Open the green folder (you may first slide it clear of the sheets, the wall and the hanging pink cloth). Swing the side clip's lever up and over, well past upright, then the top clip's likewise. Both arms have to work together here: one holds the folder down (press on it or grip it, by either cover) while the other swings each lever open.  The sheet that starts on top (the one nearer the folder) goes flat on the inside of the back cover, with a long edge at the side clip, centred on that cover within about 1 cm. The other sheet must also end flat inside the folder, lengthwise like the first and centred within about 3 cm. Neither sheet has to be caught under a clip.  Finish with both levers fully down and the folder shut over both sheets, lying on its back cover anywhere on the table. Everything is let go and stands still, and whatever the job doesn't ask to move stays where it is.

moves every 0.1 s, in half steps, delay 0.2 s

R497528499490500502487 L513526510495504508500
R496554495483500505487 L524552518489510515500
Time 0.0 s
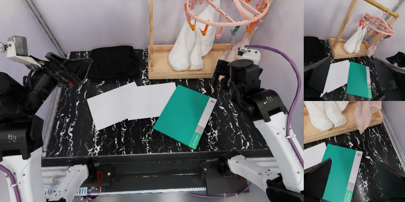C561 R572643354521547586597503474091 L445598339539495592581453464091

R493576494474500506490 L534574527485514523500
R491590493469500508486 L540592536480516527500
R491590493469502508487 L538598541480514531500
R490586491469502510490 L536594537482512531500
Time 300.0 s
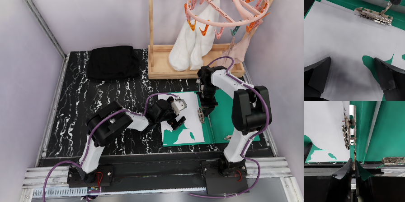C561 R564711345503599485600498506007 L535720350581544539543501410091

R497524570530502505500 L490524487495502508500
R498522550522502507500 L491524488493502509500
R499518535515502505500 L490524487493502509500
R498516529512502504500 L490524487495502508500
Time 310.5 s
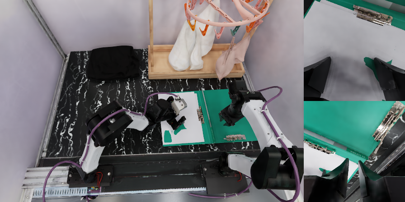C561 R585701329522597512546501411020 L535720350581545538542501409091

R543518429497560497500 L493522503497502508500
R522514453497536497500 L492522501497500508500
R503510475495514498500 L492522501497500508500
R500512483495506498500 L493522503497500508500
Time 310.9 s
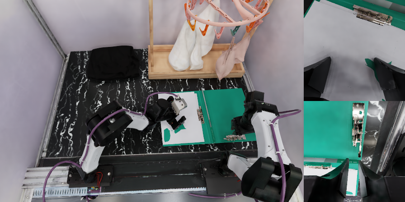C561 R595702318525597503508501400020 L535720350581545538542500409091

R500512483495504498500 L493522503497500508500
R500512483495504498500 L493522503497500508500
R501510485495502498500 L492522501497500508500
R502506489 L492522501497500508500
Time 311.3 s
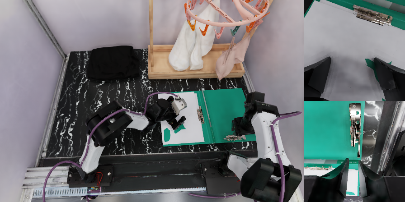C561 R595703317525597502505501400020 L535720350581545538542500409091

R502500495 L493524503497500508500
L492522501497500508500
L492522501497500508500
L492524501497500508500
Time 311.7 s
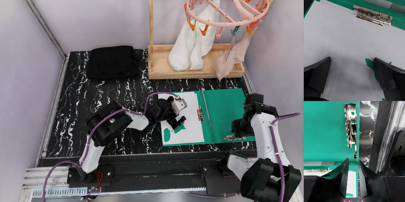C561 R595704315526597500504499400020 L535720350581545538542500409091

L493522503497500508500
R487514499495500498500 L493522503497500508500
R475526497489500494500 L492522501497500508500
R466538496484500491500 L492524501497500508500
R467544493480504488500 L492524501497500508500
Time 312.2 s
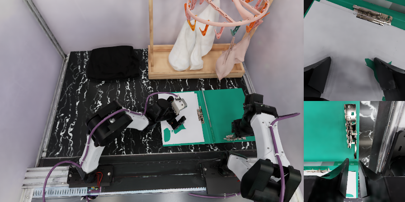C561 R594704315527596499505498400020 L535720350581545538542500409091

R483544494487508490500 L492522501497500508500
R495542498495510493500 L493522503497500508500
R503536503502510495500 L493522503497500508500
R505530509505506496500 L493524503497500508500
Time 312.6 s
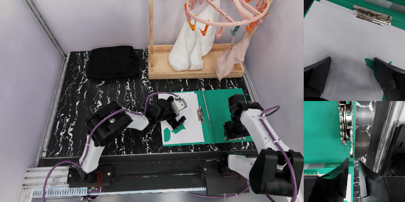C561 R589711313530595489507487401020 L535720350581545538542500409091

R504524511506504498500 L493522503497500508500
R504522511 L493522503497500508500
R502520510 L493522503497500508500
R503522507 L493522503497500508500
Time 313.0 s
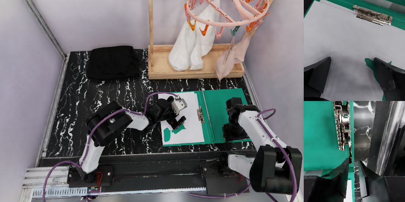C561 R589715313531594489505487401020 L535720350581545538542500409091

R502522506 L493522503497500508500
R502518506 L492522501497500508500
R502512506 L492524501497500508500
R502510506 L492524501497500508500
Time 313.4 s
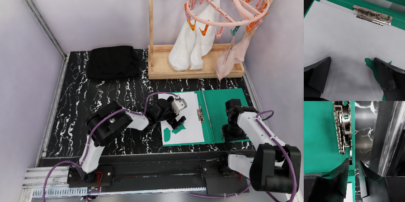C561 R589718313531594490504488401020 L535720350581545538542500409091

R502510506 L493522503497500508500
R502510506 L493522503497500508500
R502510506 L492524501497500508500
R502510506 L493522503497500508500
R502510506 L492522501497500508500
R502510506 L492522501497500508500
R502510506 L493522503497500508500
R502510506 L492524501497500508500
R502510506 L493522503497500508500
R502510506 L493524503497500508500
R502510506 L493522503497500508500
R504514509 L492522501497500508500
R503518514 L492522501497500508500
R503518514 L492524501497500508500
R504516516 L493524503497500508500
R504514516504502499495 L492524501497500508500
R504514516504502499495 L492522501497500508500
R504514516504502499493 L493522503497500508500
R504514511502502499493 L492524501497500508500
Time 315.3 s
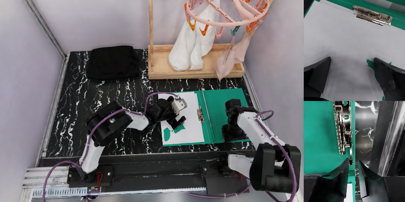C561 R589718313531594490504488401018 L535720350581545538542500409091

R504514511502502499494 L492522501497500508500
R505514507502502499495 L492522501497500508500
R504514505499502498495 L492524501497500508500
R503514503499500498495 L492522501497500508500
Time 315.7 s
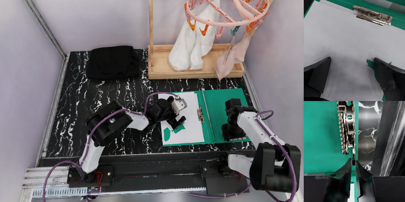C561 R589718314531595492504490401008 L535720350581545538542500409091

R503512503499500498495 L493522503497500508500
R505512502499502498495 L492522501497500508500
R505514502499502498495 L492522501497500508500
R505512502499502498506 L492522501497500508500
R505512502 L492524501497500508500
R505512502 L492522501497500508500
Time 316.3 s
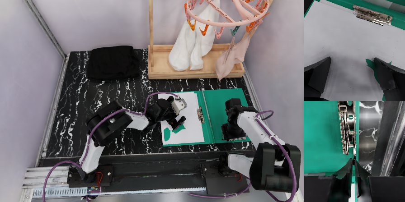C561 R589718314531595492504490401006 L535720350581545538542500409091

R505512502 L492524501497500508500
R505514502 L492524501497500508500
R505514502 L492524501497500508500
R505512502 L493522503497500508500
R505512502 L493522503497500508500
R505512502 L492522501497500508500
R505512502 L492522501497500508500
R505512502 L492522501497500508500
R505514502 L493522503497500508500
R505514502 L492524501497500508500
R504504500498502501500 L492522501497500508500
R504496499 L492522501497500508500
R506490498499502513500 L493522503497500508500
R508484499497502525500 L493522503497500508500
R513478499497504537500 L492522501497500508500
R518472502500498543500 L492522501497500508500
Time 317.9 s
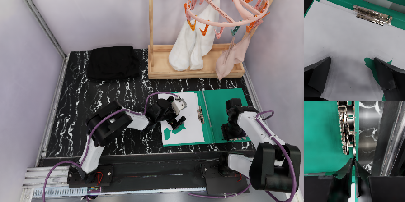C561 R589718314529595491503490401006 L535720350581545537542501409091

R522466502504494548500 L493524503497500508500
R521464505507490551500 L493524503497500508500
R526464507510488552500 L493522503497500508500
R531464507510486554500 L491522504497500508500
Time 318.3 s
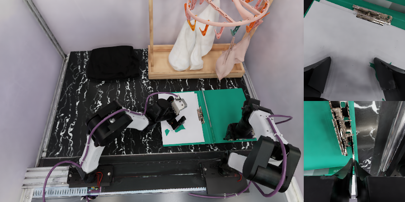C561 R591716314505599490497491400004 L535720350581545537541500409091

R539466511515484533500 L491522504497500508500
R547468510519482510500 L491524504497500508500
R556474511517482483500 L491524504497500508500
R567476512513486467500 L491524504497500508500
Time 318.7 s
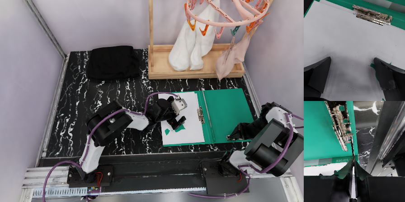C561 R594713314479598493497493400004 L535720350581545537541500409091

R578484513509490458500 L491524504497498508500
R591490512506492450500 L491524504497498508500
R597500512506494444500 L491522504497498508500
R606508512505494440500 L491522504497500508500
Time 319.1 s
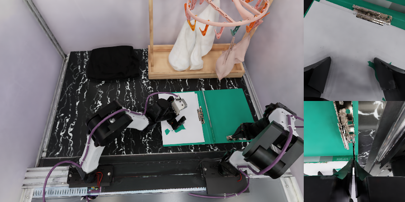C561 R597711314483598497502498400004 L535720350581545537541500409091

R610518513503496437500 L491522504497500508500
R606526512503496437500 L491524504497500508500
R580520512503498454506 L491524504497498508500
R500500500500500500500 L491524504497498508500
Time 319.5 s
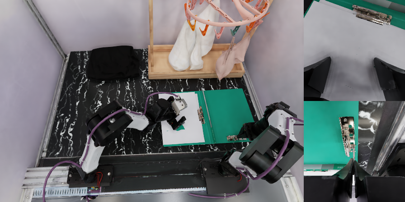C561 R605713314501600498503498400002 L535720350582545536541500409091

R500500500500500500500 L491522504497498508500
R494498500500500504506 L491522504497498508500
R500498504 L491522504497498508500
R500498506 L491524504495498508500
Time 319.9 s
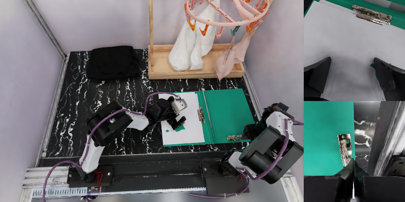C561 R609715313510599496503495400000 L535720350582545536541500409091

R500498506 L491524504497498508500
R500498506 L491522504497498508500
R500498506 L491524504495498508500
R500498506 L491522504497498508500
R500498506 L491524504497498508500
R502498506 L491522504497498508500
R502496506 L491522504497498508500
R505462509504500499490 L491524504495498508500
R509426512 L491522504497498508500
R505406517504500499527 L491524504497498508500
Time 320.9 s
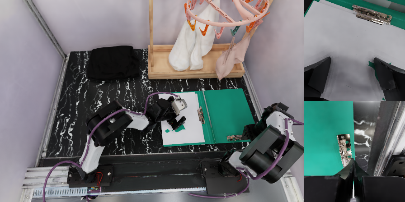C561 R609715313510599495503495400000 L535720350582545536540500409091

R496400519506498498527 L491524504495498508500
R474426506502498499524 L491524504495498508500
R461450498500498500500 L491522504497498508500
R461472494501500497500 L491522504497498508500
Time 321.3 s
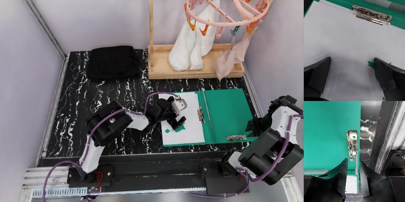C561 R612704317513599499503498400025 L535720350582545536540500409091

R471480496 L491522504497498508500
R478488498504504494500 L491522504497498508500
R479496495502504495500 L491522504497498508500
R484500493 L491524504497498508500
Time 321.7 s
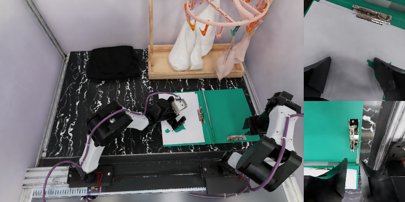C561 R606699317513599500505500400026 L535720350582545536540500409091

R489502489 L491524504497498508500
R495504487 L491522504497498508500
R497504486 L491524504495498508500
R497504486 L491522504497498508500
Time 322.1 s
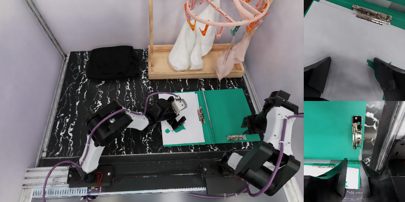C561 R605698318515599503504502400026 L535720350582545536540500409091

R497504486 L491522504497498508500
R497504486 L491522504497498508500
R498502490 L491522504497498508500
R500502496 L491522504497498508500
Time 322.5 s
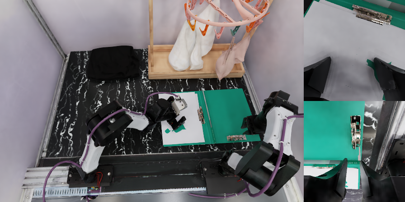C561 R604699318515599502504501400026 L535720350582545536540500409091

R499500498 L491522504497498508500
L491524504495498508500
L491524504495498508500
L491522504497498508500
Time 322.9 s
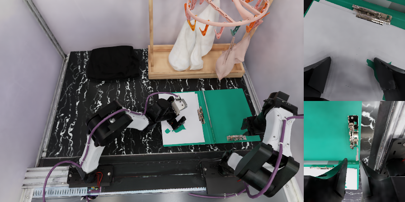C561 R604699316516599501504500400026 L535720350582545536540500409091

R487508499499498496500 L491522504497498508500
R473514496495498491500 L491524504497498508500
R463520493493498488500 L491522504495498508500
R463520493494502485500 L491522504497498508500
R481526495495506487500 L491524504497498508500
R494532496496510491500 L491524504497498508500
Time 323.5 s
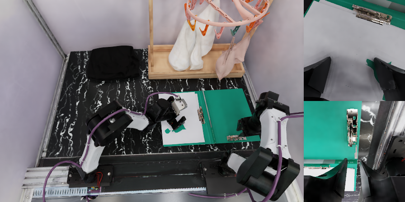C561 R599701316519598499508497400026 L535720350582545536540500409091

R506534500498510494500 L491524504495498508500
R511530506502508495500 L491522504497498508500
R511520511503504497500 L491522504497498508500
R510518513505502496500 L491522504497498508500
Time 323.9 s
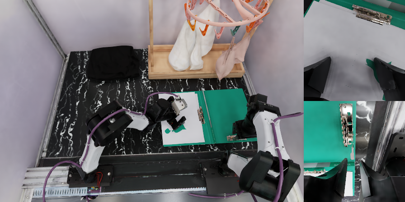C561 R596706313522597494506493400026 L535720350582545536540500409091

R510516513 L491524504495498508500
R508516510 L491522504497498508500
R508516510 L491522504497498508500
R508518510 L491522504497498508500
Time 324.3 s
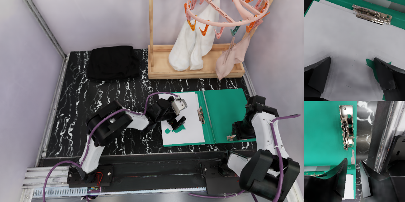C561 R597709314522597495505494400026 L535720350582545536540500409091

R508516510 L491522504497498508500
R505512509 L491522504497498508500
R506506510 L491522504497498508500
R508504510 L491522504497498508500
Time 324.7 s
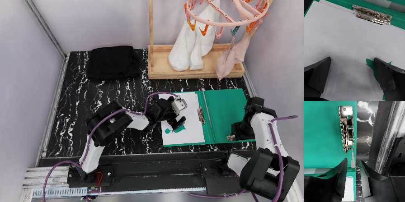C561 R597711314522597495505494400026 L535720350582545536540500409091

R507502508 L491522504497498508500
R505502507 L491522504497498508500
R504502505 L491522504497498508500
R504502505 L491522504497498508500
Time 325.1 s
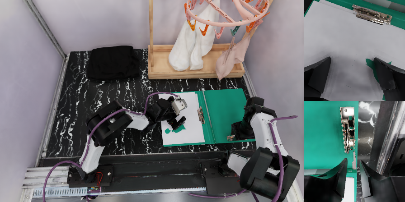C561 R597711314523597496505494400026 L535720350582545536540500409091

L491522504497498508500
L491522504497498508500
L491522504497498508500
L491522504497498508500
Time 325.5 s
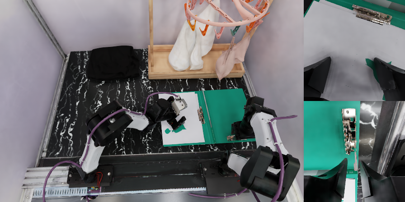C561 R597712315523597496505495400026 L535720350582545536540500409091

L491522504497498508500
L491522504497498508500
R499498498500500500495 L491524504495498508500
R499498498500500500495 L491524504495498508500
R499498498500500500490 L491522504497498508500
R499498498500500500490 L491522504497498508500
R499500498500500500490 L491522504497498508500
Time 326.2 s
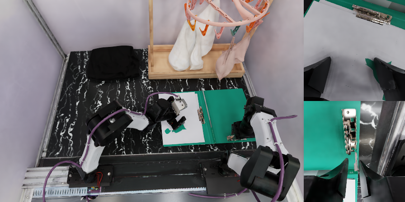C561 R598712315524597496505495400022 L535720350582545536540500409091

R499500498500500500492 L491522504495498508500
R499500498500500500494 L491522504497498508500
R501498502501500502495 L491522504497498508500
R500500504503500501495 L491522504497498508500
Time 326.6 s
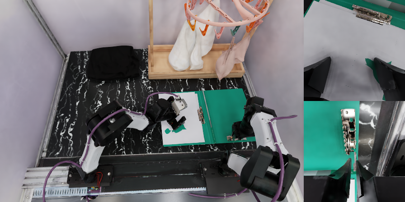C561 R598712315524597495505494400009 L535720350582545536540500409091

R500500504503500501495 L491522504497498508500
R498500505503500501495 L491522504497498508500
R504496505504500509505 L491522504497498508500
R508494505504500516500 L491522504495498508500
R513494506504500522500 L491522504497498508500
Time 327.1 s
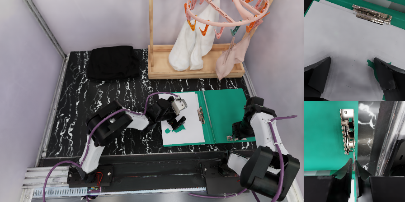C561 R598712314524597495505494400006 L535720350582545536540500409091

R516492507502498523500 L491522504497498508500
R520490507502496521500 L491522504497498508500
R524490508502494516500 L491522504497498508500
R527490509503494514500 L491522504497498508500
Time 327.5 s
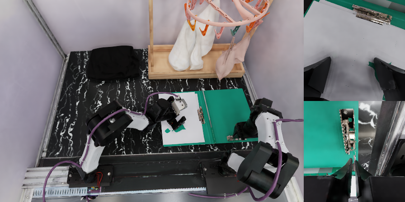C561 R599711314513599497502497400007 L535720350582545536540500409091

R531490507502494510500 L491522504497498508500
R536492510503494503500 L491522504495498508500
R540492510503494497500 L491522504497498508500
R545494510505494492500 L491524504495498508500
